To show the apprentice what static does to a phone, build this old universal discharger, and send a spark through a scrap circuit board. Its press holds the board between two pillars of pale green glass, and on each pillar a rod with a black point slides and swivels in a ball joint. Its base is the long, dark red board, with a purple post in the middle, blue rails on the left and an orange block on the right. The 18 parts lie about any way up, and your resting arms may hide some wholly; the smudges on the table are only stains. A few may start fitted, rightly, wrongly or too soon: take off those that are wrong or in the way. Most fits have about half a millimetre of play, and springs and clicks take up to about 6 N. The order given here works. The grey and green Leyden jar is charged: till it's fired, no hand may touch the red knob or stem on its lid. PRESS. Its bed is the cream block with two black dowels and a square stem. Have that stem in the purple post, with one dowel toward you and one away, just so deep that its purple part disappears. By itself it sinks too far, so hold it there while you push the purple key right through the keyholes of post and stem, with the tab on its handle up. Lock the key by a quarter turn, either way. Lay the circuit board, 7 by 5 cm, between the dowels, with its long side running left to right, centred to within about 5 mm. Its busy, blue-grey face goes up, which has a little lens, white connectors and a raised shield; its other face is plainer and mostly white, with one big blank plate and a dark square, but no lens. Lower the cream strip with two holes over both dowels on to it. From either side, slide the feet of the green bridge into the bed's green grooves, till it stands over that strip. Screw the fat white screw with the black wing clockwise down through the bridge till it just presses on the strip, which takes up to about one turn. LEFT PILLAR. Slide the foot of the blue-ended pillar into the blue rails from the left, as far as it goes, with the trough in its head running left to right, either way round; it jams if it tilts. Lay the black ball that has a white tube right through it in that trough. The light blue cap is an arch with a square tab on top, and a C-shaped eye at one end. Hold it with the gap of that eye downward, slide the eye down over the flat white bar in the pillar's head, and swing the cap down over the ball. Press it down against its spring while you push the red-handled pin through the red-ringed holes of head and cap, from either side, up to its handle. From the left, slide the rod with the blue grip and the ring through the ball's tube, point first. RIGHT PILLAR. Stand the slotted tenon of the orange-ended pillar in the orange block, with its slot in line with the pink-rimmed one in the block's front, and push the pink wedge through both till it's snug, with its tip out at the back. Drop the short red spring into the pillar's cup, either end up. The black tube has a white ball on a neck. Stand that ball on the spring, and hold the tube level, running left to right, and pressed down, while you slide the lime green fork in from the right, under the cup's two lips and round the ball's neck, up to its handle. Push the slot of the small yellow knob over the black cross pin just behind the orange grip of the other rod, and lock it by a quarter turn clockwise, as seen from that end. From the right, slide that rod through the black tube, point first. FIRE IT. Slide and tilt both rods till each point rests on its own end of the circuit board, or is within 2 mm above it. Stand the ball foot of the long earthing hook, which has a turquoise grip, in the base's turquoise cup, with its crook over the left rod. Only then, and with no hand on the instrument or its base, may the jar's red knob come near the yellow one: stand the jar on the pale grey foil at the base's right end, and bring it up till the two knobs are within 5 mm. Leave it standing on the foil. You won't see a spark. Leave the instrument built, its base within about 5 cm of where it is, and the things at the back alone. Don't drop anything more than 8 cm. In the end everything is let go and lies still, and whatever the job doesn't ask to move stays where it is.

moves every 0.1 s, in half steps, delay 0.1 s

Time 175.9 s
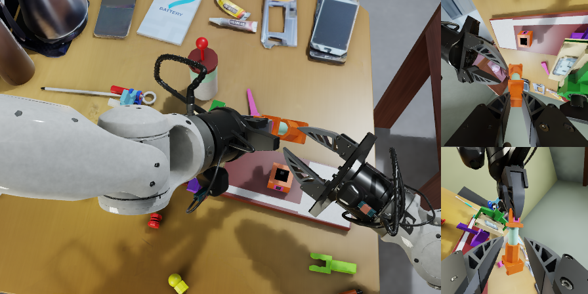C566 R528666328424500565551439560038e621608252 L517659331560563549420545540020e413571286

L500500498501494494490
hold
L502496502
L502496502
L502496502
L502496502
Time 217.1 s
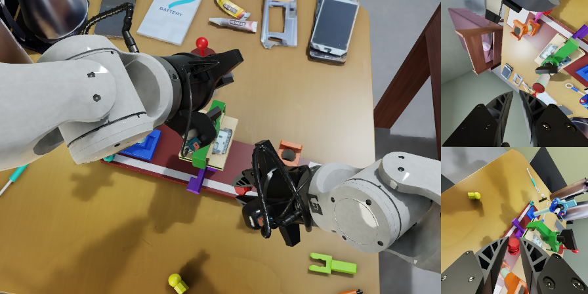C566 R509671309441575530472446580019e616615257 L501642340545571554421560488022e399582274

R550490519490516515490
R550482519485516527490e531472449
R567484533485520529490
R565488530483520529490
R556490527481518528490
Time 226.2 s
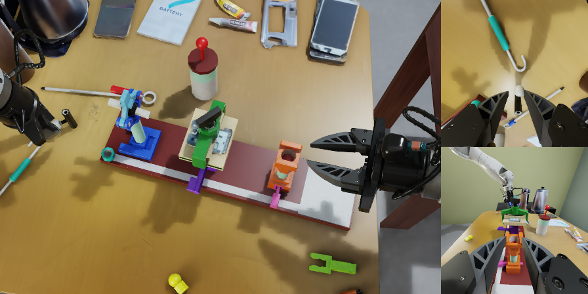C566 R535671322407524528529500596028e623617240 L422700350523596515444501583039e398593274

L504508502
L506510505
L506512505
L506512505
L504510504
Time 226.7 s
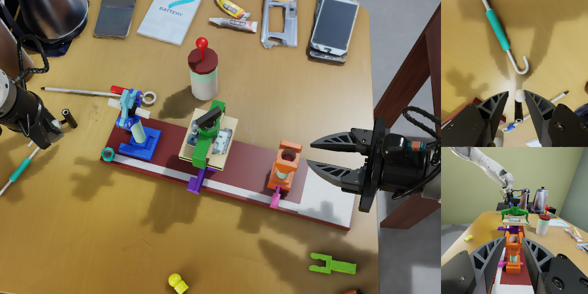C566 R535671322407524528529500596028e623617240 L423704350523596515444501583039e399595275

L502504504500500500461
L502500504500500500461
L502498502500500498475
L502498502500500498480
L500498502500500500480
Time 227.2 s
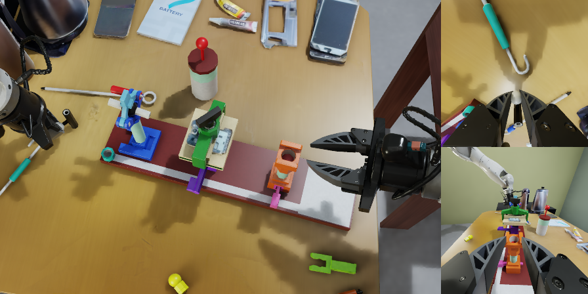C566 R535671322407524528529500596028e623617240 L423705350523596515444501583022e399595276

L500498502500498500480
hold
hold
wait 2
L500488500
L500476500
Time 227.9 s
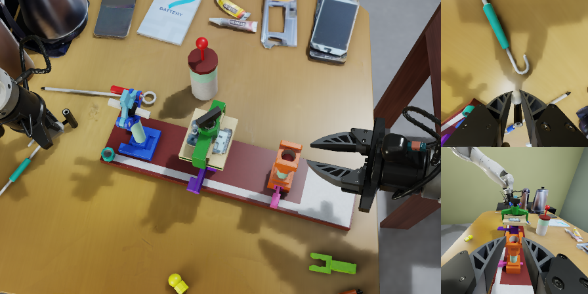C566 R535671322407524528529500596028e623617240 L423704350523596515443501582022e399595275

L496472480505504490490
L492474457510506483490
L480492434512506479490
L481502428514508475490
L480508436510504479490
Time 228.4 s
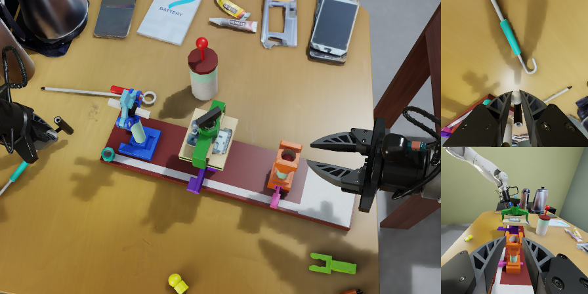C566 R535671322407524528529500596028e623617240 L423699342536591521448501586022e392594264

L480512432508504481490
L487510428510508477490
L483514430508506481490
L480514432508504481490
L483510428510506477490
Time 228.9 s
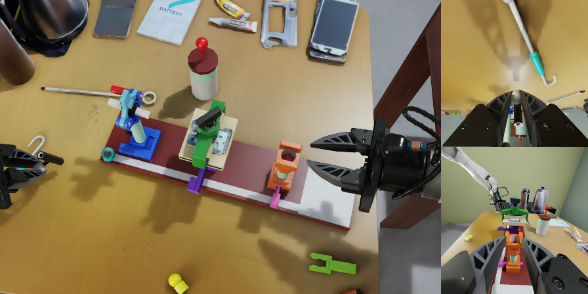C566 R535671322407524528529500596028e623617240 L420700327555579528454501589022e387595250

L478516432506504480490
L482516438506504484490
L487512447508504485490
L487514450503504488490
L488514459503504490490
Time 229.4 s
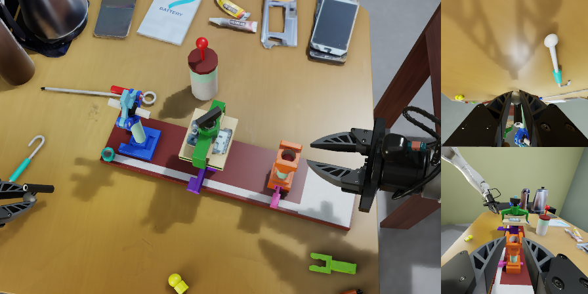C566 R535671322407524528529500596028e623617240 L417701314569565531459500591022e386596247

L495508473503502494490
L494516477498502498490
L497516486500502496490
L497518486
L500518484498502498490
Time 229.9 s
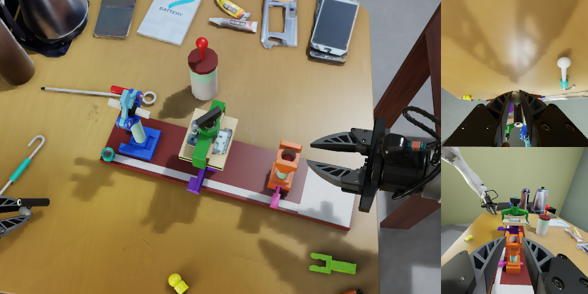C566 R535671322407524528529500596028e623617240 L416704309573561532460500592022e387597249

L499512490
L499514492
L499516494e502512500
L500514496e500512498
L499512490
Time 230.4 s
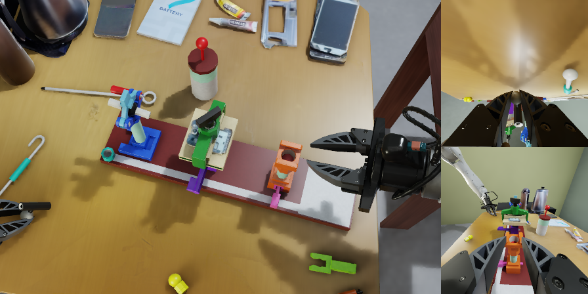C566 R535671322407524528529500596028e623617240 L416706309574560532460500592022e387599251

L499506490
L500502496
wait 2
R524500496 L500500498500500500514
R549500495 L500500498500500500510
R566504498 L492492495500500500508
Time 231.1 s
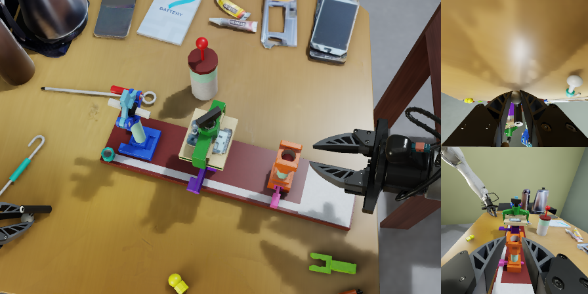C566 R537670321407524527528500596028e624616239 L416707307573560531461500592027e387600250

R565502496 L483484492
R540502500 L490474497497500506500
R516502502 L503468506497500512500
L512470517496498522500
L512478517491498529500
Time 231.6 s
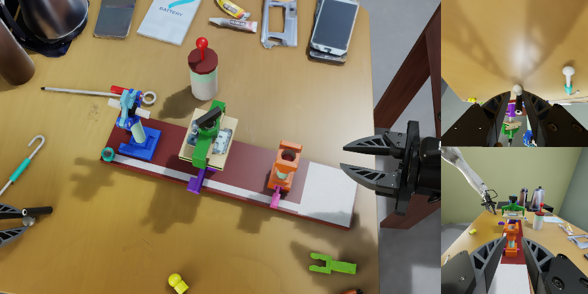C566 R547671321407525528529500596028e625614237 L414704305569567527461502592031e386596244

L516478518491500531500
L514480517489500533500
L515482515489500533500
L515484513489502533500
L515486511489502533500
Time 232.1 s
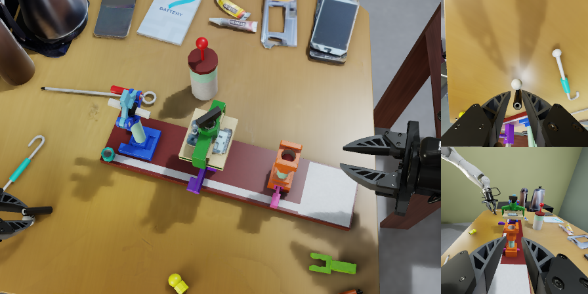C566 R547671321407525528529500596028e625614237 L416702307543588517460502591031e385592236

L517486512487502533500
L521486512487504533500
L521488512487504535500
L521488512487504535500
L521488512487504533500
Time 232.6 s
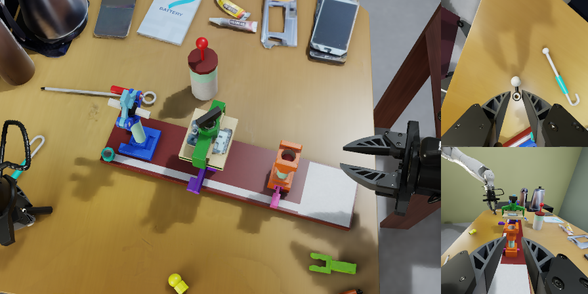C566 R547671321407524528529500596028e625614237 L418700308511599503459502591031e385593243

L521490512487504533500
L519492512487504533500
L517492512485506529500
L513494507492502519500
L509490515494500525500e580380630
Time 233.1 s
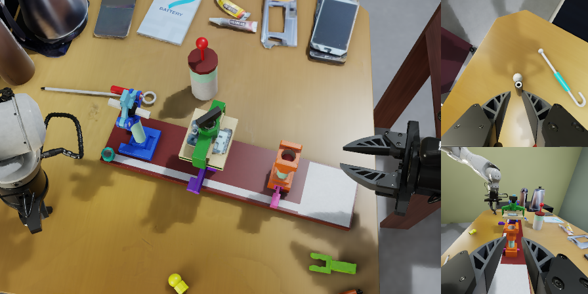C566 R547671321407524528529500596028e625614237 L421699308485598489460504592031e392593261

L496478520490500539500e635352664
L481468528489500549500e658372656
L469468529496500544500e630412607
L479474526494504538500e623448580
L495486512489504531500
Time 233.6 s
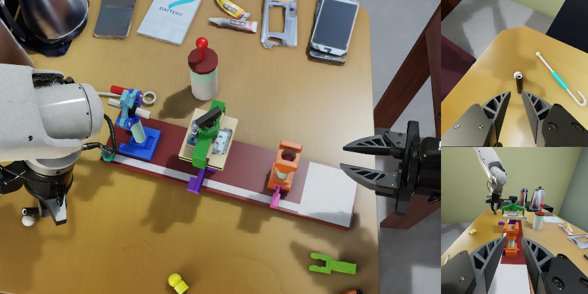C566 R547671321407524528529500596028e625614237 L423697309463591480458503591031e415574288

L501492510492504525500
L500496504492502521500e595496537
L497496506492502521500e593500531
L499496506497502514500
hold
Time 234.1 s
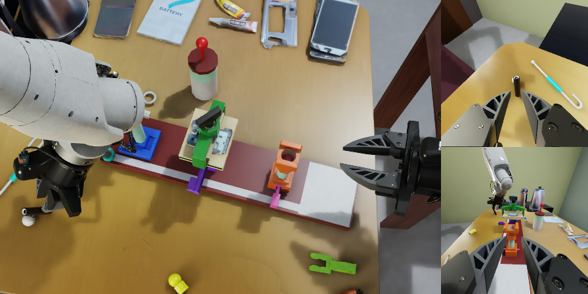C566 R547671321407524528529500596028e625614237 L424695311446580474459502591031e438571299

L496500500
hold
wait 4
L490512497500492498500
L482522494500484498500
L480524494500482498500e513512507
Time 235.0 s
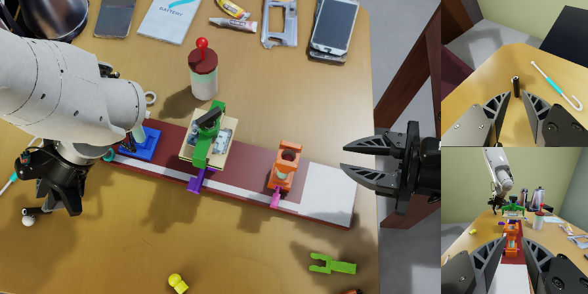C566 R547671321407524528529500596028e625614237 L423697311446580473456501590031e440572299

L486522495502486498500e527506509
L486512499502492502500
L488512497
L492512497
L492514495e537502508
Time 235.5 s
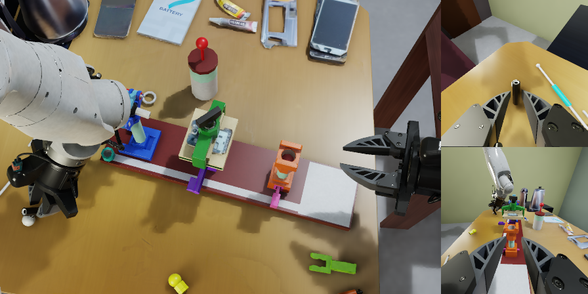C566 R547671321407524528529500596028e625614237 L419701309449580468448501585031e442575300

L492514495e549500509
L492504499
L498502502500502500469
L500502502500500498469
L500500502500500500483e510500501
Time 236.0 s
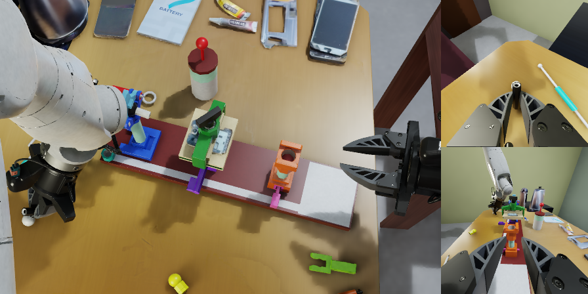C566 R547671321407524528529500596028e625614237 L418703308449580468448501585016e447575302

L500500502500500500488e512500501
L500500502500500500487
L502500500500500500487
hold
hold
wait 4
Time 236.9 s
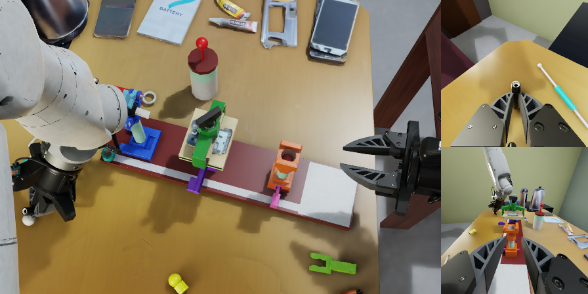C566 R547671321407524528529500596028e626613236 L418703309449580468448501585014e449575302

R503510488499498492500 L500478500
R508518477495498485500 L500456500
R516532461492496475500 L499464506
R521542448491496469500 L499486506e534484497
R514526463494498479500 Le542496502
R514526461494496479505 L496494502
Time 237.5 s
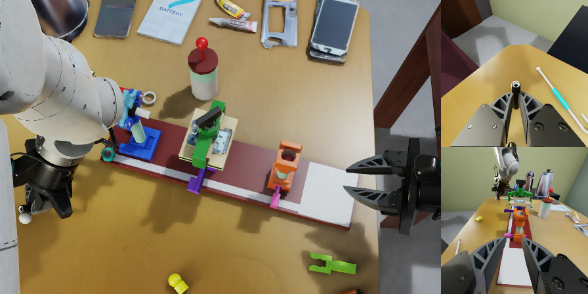C566 R550677313412542524526500597028e627609233 L418698308450580468448501585014e451571301

R517538451491496471505
R514528463494498479500
R512526463494496479500 Le526500501
R519540452491496471500 Le532500501
R514526463494496479500
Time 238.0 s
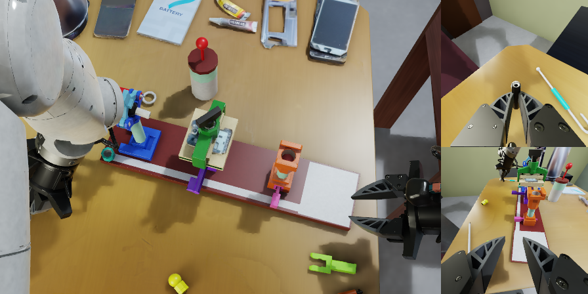C566 R553685303423561518523501597033e629605228 L418698308450580468448501585014e455570301

R514526461494496479500
R519534454491496473500
R512526461492496479500
R509520471496496483500
R513522471496498483500 Le522502500
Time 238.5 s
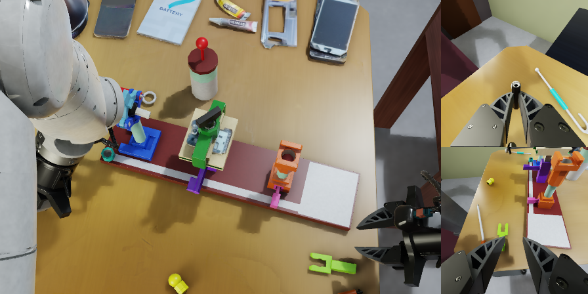C566 R557693293436576511520503598033e629603226 L418697308449580468448501585014e457570301

R511522471496498483500 Le522502500
R508518477495498485500
R506514480497498490500
R503508488
R503508488498500496500
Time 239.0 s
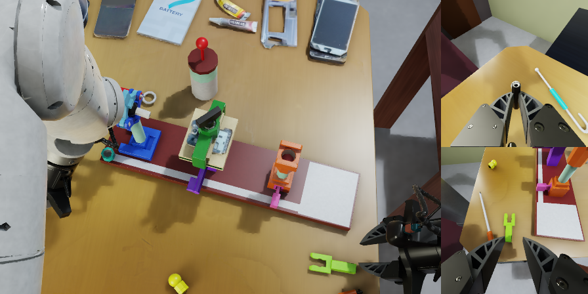C566 R559697288445583508519504598033e630602225 L418697308449580468448501585014e460570301

R505510488499500494500
R505510488497500494500
R505508488497500494500
R505508488499498494500
R503508488 Le512502499
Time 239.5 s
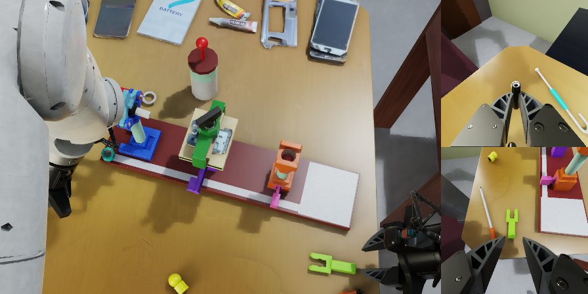C566 R560698286449586506519504598033e630602225 L418698308449580468448501585014e460571301

R503506492498498496500 Le512502499
R502504496
hold
hold
hold
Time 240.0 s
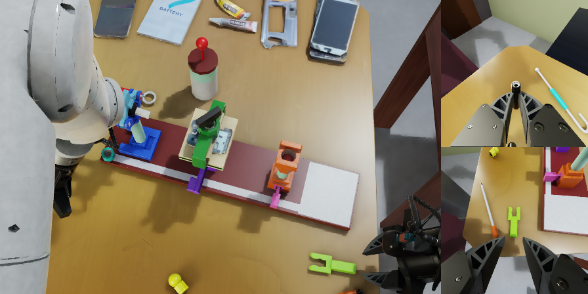C566 R560699284451587505518505598033e629603225 L418698308449580468448501585014e461571301

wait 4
R492514499
R484526500
R482528500
R486522501500500498500
R492518501
R496512500
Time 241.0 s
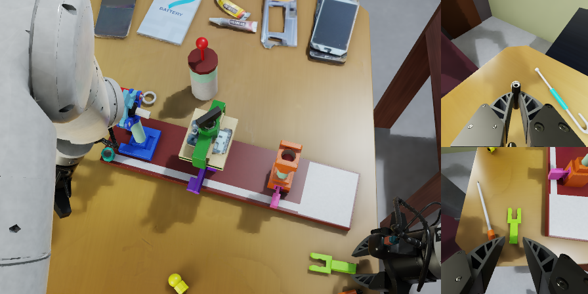C566 R557704285451587505518504598033e629606228 L418698308449580468448501585014e461571301

R498510500
R496510502
R496512502
R496512500
R496512500
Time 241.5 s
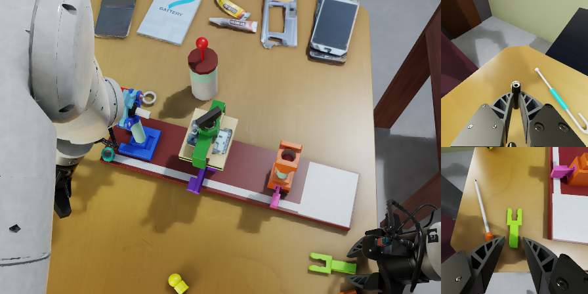C566 R556707285451587505518504598033e628608229 L418698308449580468448501585014e461571301

R496510500
R500508502500500500467
R502504500500500500467
R502502500500500500480
R502502500500500498485
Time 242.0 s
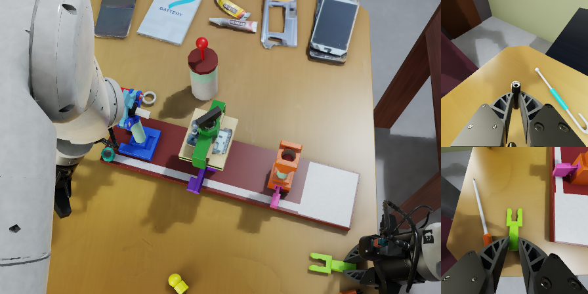C566 R555708285451587505517504598015e628609230 L418698308449580468448501585014e461571301

R502502500500500498485
R502502500500500500485
hold
hold
hold
